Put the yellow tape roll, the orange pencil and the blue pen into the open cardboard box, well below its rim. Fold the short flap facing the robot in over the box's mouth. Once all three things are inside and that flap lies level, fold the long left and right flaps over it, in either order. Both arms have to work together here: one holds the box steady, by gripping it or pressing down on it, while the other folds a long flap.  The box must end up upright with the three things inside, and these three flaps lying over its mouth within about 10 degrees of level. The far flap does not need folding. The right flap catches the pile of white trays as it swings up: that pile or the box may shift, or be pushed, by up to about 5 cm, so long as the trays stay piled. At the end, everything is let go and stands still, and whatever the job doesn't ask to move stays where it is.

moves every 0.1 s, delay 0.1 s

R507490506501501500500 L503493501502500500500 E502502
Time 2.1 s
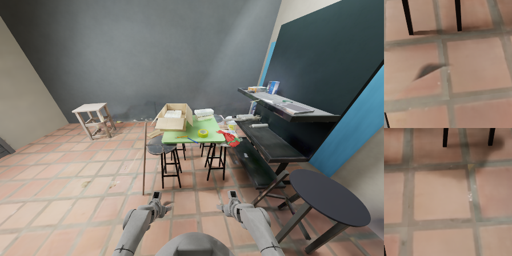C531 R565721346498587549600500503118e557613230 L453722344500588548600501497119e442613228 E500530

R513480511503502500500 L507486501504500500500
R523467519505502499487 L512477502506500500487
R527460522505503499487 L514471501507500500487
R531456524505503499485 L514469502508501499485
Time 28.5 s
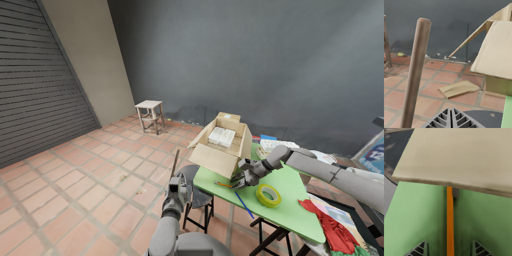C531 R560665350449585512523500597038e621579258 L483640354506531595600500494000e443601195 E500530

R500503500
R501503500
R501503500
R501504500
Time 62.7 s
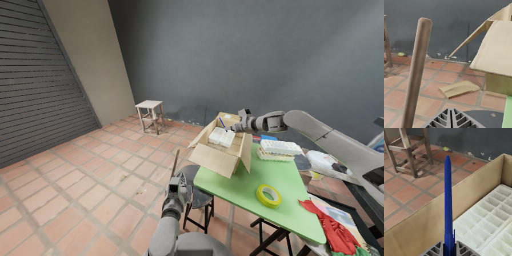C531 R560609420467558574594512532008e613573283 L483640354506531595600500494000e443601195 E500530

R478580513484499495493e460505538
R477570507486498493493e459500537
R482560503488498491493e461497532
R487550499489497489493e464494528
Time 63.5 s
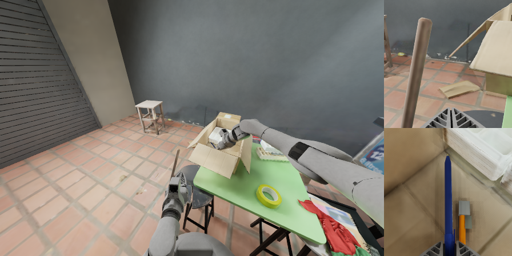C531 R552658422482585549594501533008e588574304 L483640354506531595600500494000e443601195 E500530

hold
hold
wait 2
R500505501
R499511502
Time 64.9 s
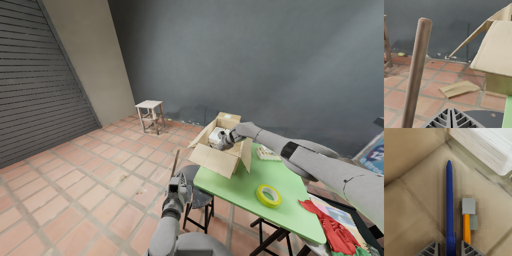C531 R551664423482585549594500533018e583575306 L483640354506531595600500494000e443601195 E500530

hold
hold
R501487500
R501475498
R504462488501498501500
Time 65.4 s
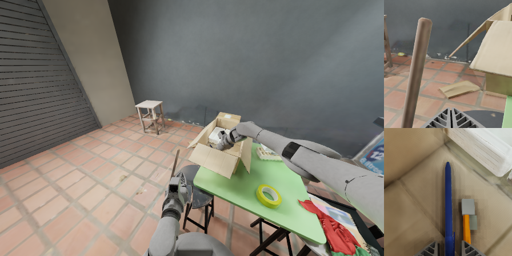C531 R551661423483585549594500533018e585574305 L483640354506531595600500494000e443601195 E500530

R508455479503498501500
R514456471504498501500
R515461467503498500500
R517462466503498500500
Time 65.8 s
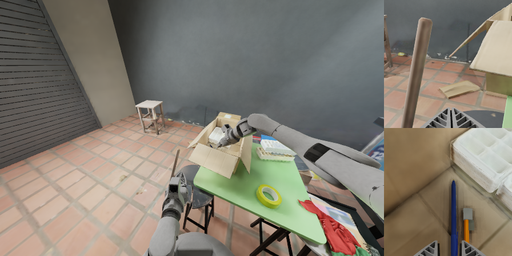C531 R553642416479582553594501535018e598572298 L483640354506531595600500494000e443601195 E500530

R516461466504497501500e542485470
R519464464505497501508e546480463
R522462465506497501508
R525465463507497502514
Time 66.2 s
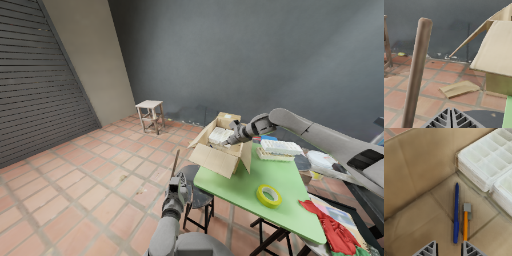C531 R557625403474578558592501539023e615566285 L483640354506531595600500494000e443601195 E500530

R525470460508496503511
R527475457508496503516
R531477455507496503512
R517501462502497501507e506506451
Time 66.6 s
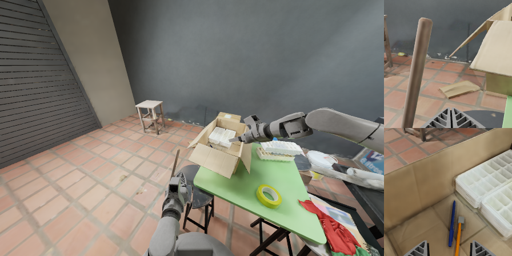C531 R566607392468567567590500543040e629557265 L483640354506531595600500494000e443601195 E500530

R517502450502495502512e493548447
R522494439504494504512e486566436
R526500445502497504507e487556442
R533509457e491539452
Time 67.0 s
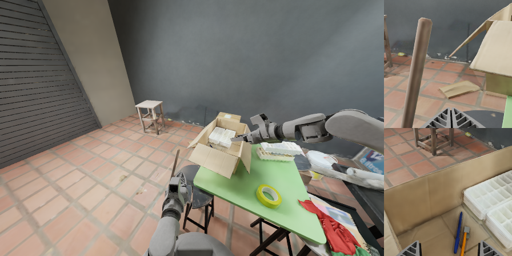C531 R566599385461561570586497550053e628563254 L483640354506531595600500494000e443601195 E500530

R527519469497502501500e495521467
R506522483496500501500
R499508495
hold
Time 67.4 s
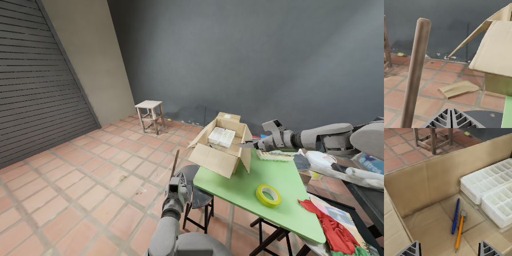C531 R573603375461561569587500549054e626572244 L483640354506531595600500494000e443601195 E500530

hold
hold
R505506498499501500500e500500497
R521525494496502499500e500501489
R540551484492503497500e500501479
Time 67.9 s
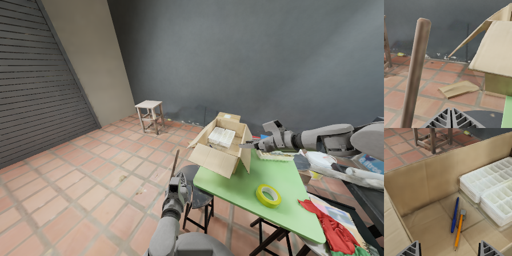C531 R575605375462562569587500549054e627572242 L483640354506531595600500494000e443601195 E500530

R556572470489504495500e500499469
R565586453485503494500e500496463
R568591437483502493500e500493463
R564582431483501493500e500490465
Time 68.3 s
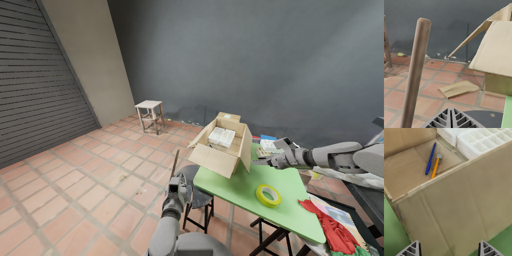C531 R599631363470574560589499545054e627571232 L483640354506531595600500494000e443601195 E500530

R551566434484500494500e500490472
R533542453489500496500e500492483
R513518478496500498500e500496491
R502505493
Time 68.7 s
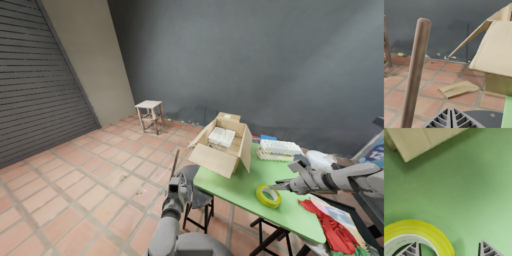C531 R616653342476585547589500545054e627568222 L483640354506531595600500494000e443601195 E500530

hold
hold
hold
R500510501e500501502
R500529500e499505502
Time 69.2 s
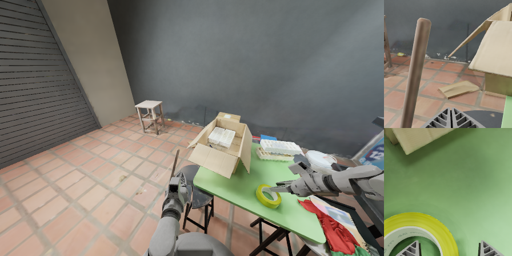C531 R617654341476585547589500545054e626567221 L483640354506531595600500494000e443601195 E500530

R499535498e498506503
R501516502e499503503
R501502503
hold
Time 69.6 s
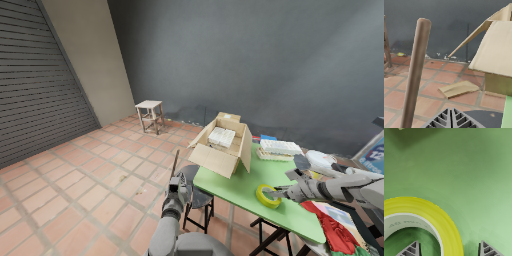C531 R616663341476585547589500545054e626569222 L483640354506531595600500494000e443601195 E500530

hold
hold
R500500501500500500460
R500500501500500500460
R499500500499500500465
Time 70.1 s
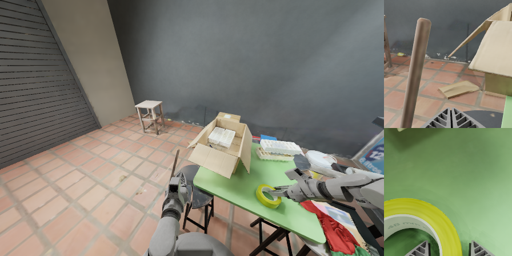C531 R617663341476585547589500545036e626569222 L483640354506531595600500494000e443601195 E500530

R499500499499500500476
R500501499500500501476
R499501499500500501476
R500488498
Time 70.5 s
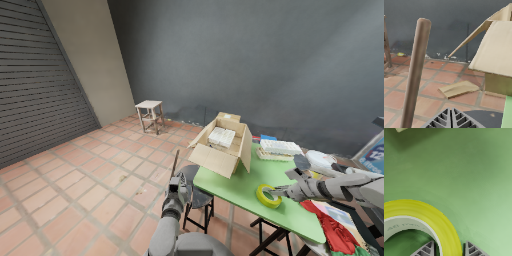C531 R617663341476585547589500545025e626568222 L483640354506531595600500494000e443601195 E500530

R500475496
R503460490503498502490
R505454481505496504490
R496455488505497504490
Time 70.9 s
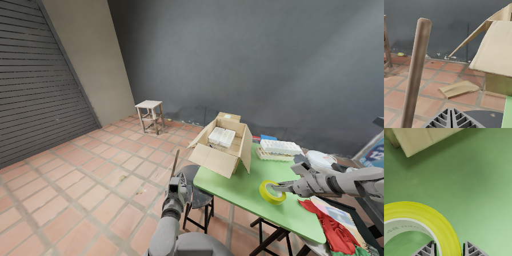C531 R617652341475584549589500546024e626567219 L483640354506531595600500494000e443601195 E500530

R484456501505497504490
R471459518505497504490
R466465528504497504490
R464465535505497503490
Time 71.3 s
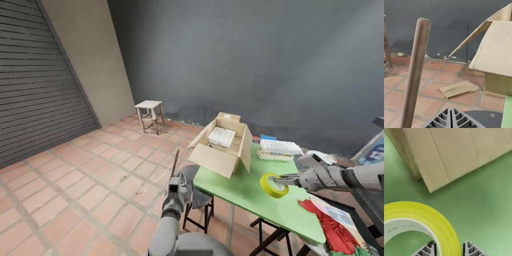C531 R612635341468579553587501550024e626566215 L483640354506531595600500494000e443601195 E500530

R464466537505497502490
R463466536505497502490
R464464537505497502490
R464464537505497502490
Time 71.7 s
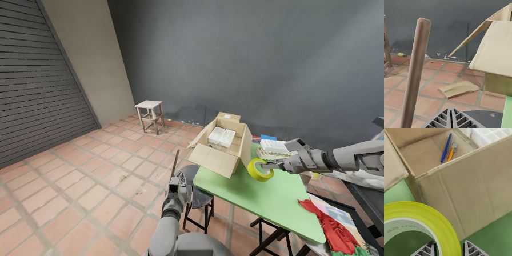C531 R598623354463574556585502553024e628565226 L483640354506531595600500494000e443601195 E500530

R465464538505497502490
R465463537505497502490
R466462538506497501490e503483536
R465462539506497501490e502479535
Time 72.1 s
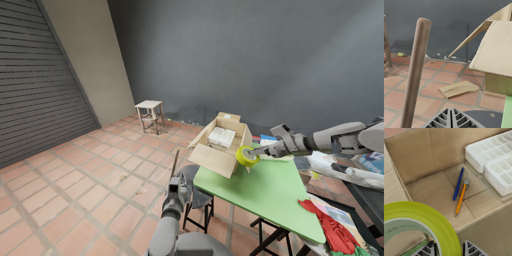C531 R581610369458570558583503556024e630559241 L483640354506531595600500494000e443601195 E500530

R466455542507498502490
R467454542508498502490
R467447544509498502490
R461437549510497503490e488516557
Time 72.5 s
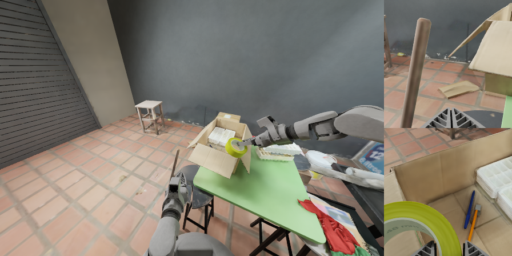C531 R569604380455567559581504558024e630554254 L483640354506531595600500494000e443601195 E500530

R468443541509498502490e487520550
R458438546510496503490e478525562
R465447535509496502490e481518549
R464447535508497503490e478510548
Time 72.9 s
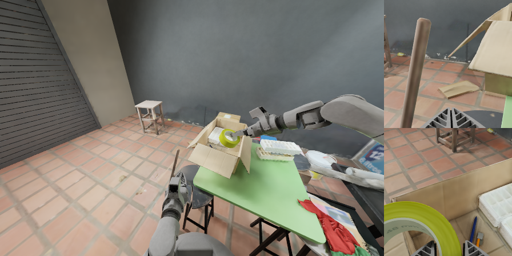C531 R562596389453564561580503559024e627560266 L483640354506531595600500494000e443601195 E500530

R465458535506498503490
R476467525505498502490
R490479511504499501490
R499494502
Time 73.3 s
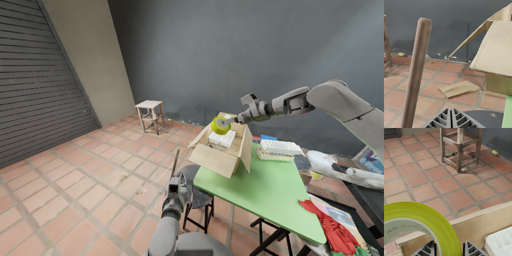C531 R549581401449558564578500562024e620563282 L483640354506531595600500494000e443601195 E500530

R500498501
R501497501
R501497501
R501497501
hold
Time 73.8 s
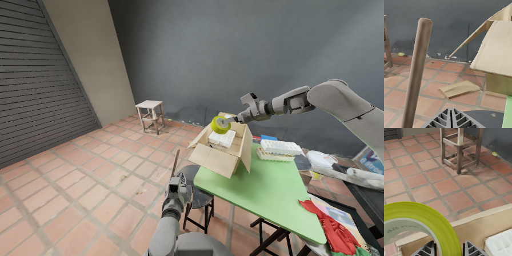C531 R549580401449557564578499562024e619563282 L483640354506531595600500494000e443601195 E500530

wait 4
R501502504499501501490e498502502
R504508514499502502490e493506507
R507519526498504502490e486511513
R507531535496505503490e479515520
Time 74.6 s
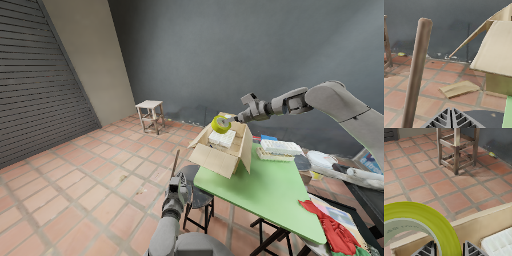C531 R551580404450557565579500561024e619564283 L483640354506531595600500494000e443601195 E500530

R505542540494505503490e471517525
R500555541493505502490e465518528
R493567536491504500490e459517529
R486576528489502497490e454515529
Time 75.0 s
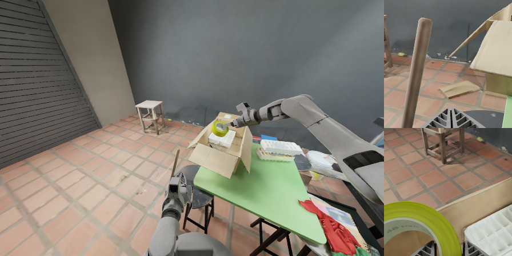C531 R556602421455562564584506553024e606571293 L483640354506531595600500494000e443601195 E500530

R479579519488500495490e451511528
R474577509489499493490e451508524
R474570501490498491490e453505520
R476561494490496490490e456502517
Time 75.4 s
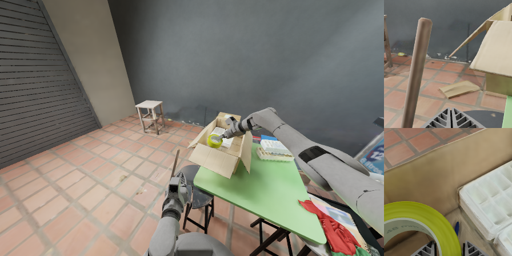C531 R552635427463576554586505551024e588576302 L483640354506531595600500494000e443601195 E500530

R479548492492496491490e462499513
R483532493494496493490e472498509
R488518494497497496490e482498505
R494505499e492499502
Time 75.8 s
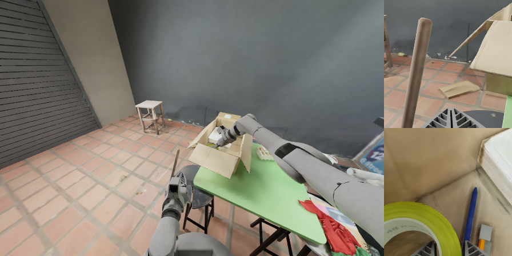C531 R546653424471585544584500555024e576576307 L483640354506531595600500494000e443601195 E500530

R496501499
R498501499
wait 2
R498506500
R498511502
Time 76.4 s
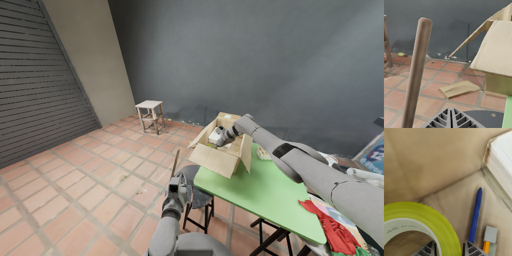C531 R545654424471585544583500555024e574576307 L483640354506531595600500494000e443601195 E500530

R498514502
R498514502
R498509502
R498505502
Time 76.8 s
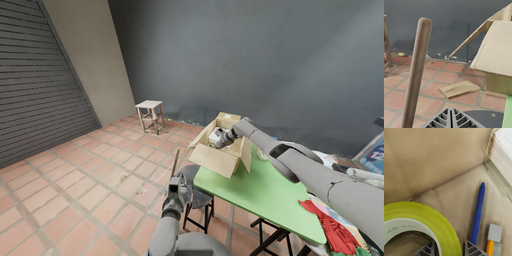C531 R544660425471585544583501555024e571577307 L483640354506531595600500494000e443601195 E500530

R499501502500500499517
R499500501500500499517
R500500500500500500516
hold
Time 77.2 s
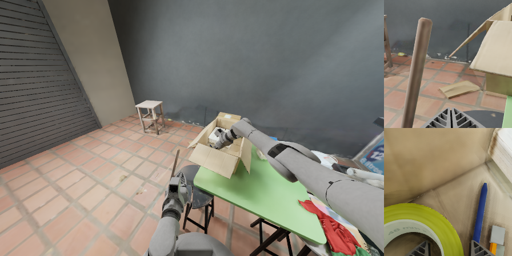C531 R543660425471585544583500555037e570576308 L483640354506531595600500494000e443601195 E500530

hold
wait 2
R501487499
R500475499
R506459491502499501500
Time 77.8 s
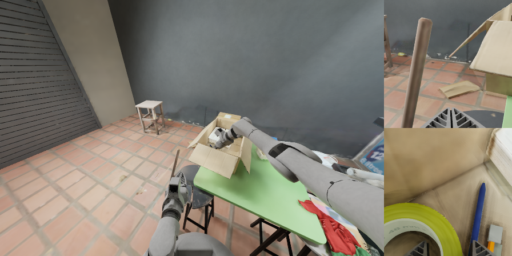C531 R544658425471585543583500555039e573576307 L483640354506531595600500494000e443601195 E500530

R512450482503498503500
R521454472504498503500
R524458468504497503500
R525462465504497503500
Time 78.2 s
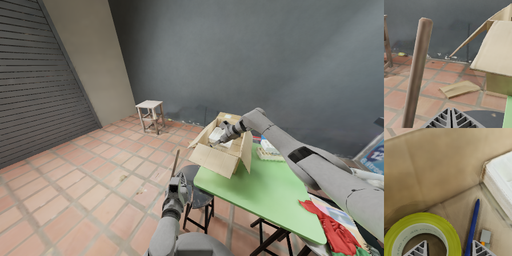C531 R547640420467582547582501557039e584578303 L483640354506531595600500494000e443601195 E500530

R525462464504497504500
R524466460504497503496e547497464
R525469458504497503500e547493460
R530471458505498502492
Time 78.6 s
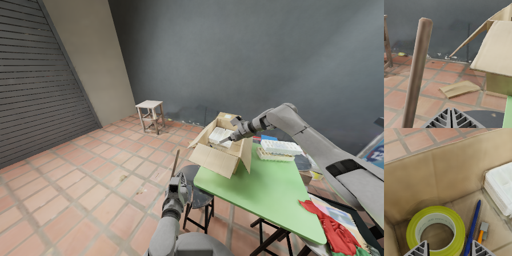C531 R555620404458575551579502562036e604578289 L483640354506531595600500494000e443601195 E500530

R528474456505497502495
R524480451503496503492
R523482450503496503494
R523484450503497503491e529484439
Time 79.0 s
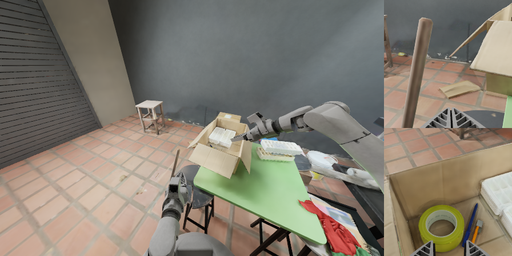C531 R566604389452567556576500565025e619575270 L483640354506531595600500494000e443601195 E500530

R520488448502496503495e520489441
R520492447501496503492
R520492447500496504495
R519489449501496504493
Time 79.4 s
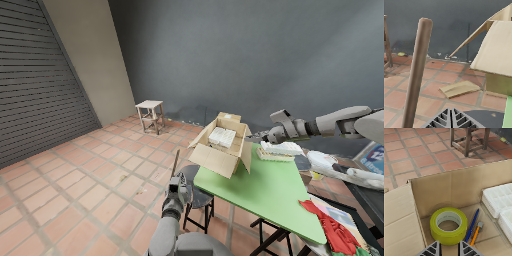C531 R576592371446560559573499568014e626572249 L483640354506531595600500494000e443601195 E500530

R519484452502496504500
R520480453503497505491
R521478454504497505495
R512490472502498503500
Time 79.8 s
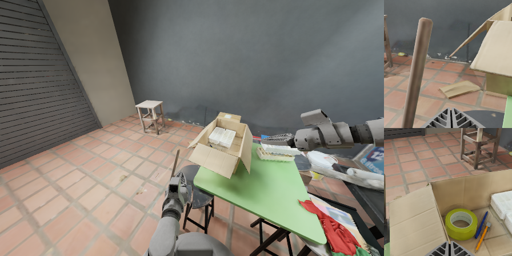C531 R584581353440554559570499572000e625576235 L483640354506531595600500494000e443601195 E500530

R504501490e500498489
R501502498e501496495
hold
hold
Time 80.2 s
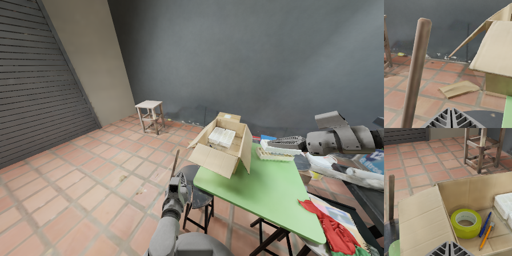C531 R586581348438552559569499573000e624576230 L483640354506531595600500494000e443601195 E500530

hold
hold
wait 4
R503503502500501501500e498503499
R512514506501503501500e493511494
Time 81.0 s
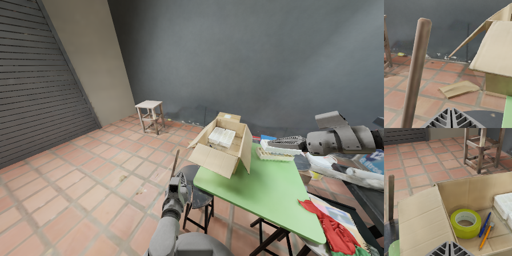C531 R586580348438552559569499573000e623577229 L483640354506531595600500494000e443601195 E500530

R522531510503507502500e484523487
R531547513504510503500e474533480
R532563510505511504500e465539477
R526576506505511504500e455542475
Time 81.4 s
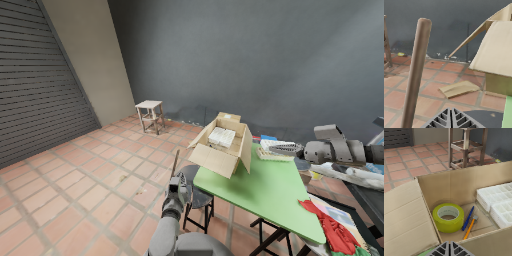C531 R594591352442549565574498567000e619584225 L483640354506531595600500494000e443601195 E500530

R513587500504510504500e446542475
R496590495504509504500e439538477
R476587492504508505500e433533479
R458578491504506505500e430527483
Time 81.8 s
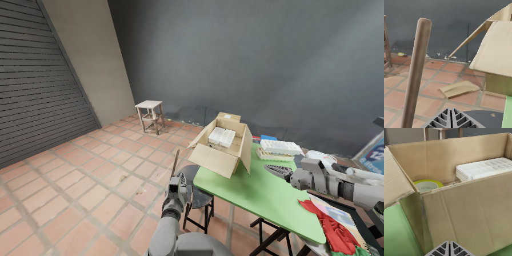C531 R598629353451542576583497555000e595601215 L483640354506531595600500494000e443601195 E500530

R444566491505503505500e432519488
R437549493505501505500e438512492
R439533496505501504500e447507495
R449519499504500504500e459503497
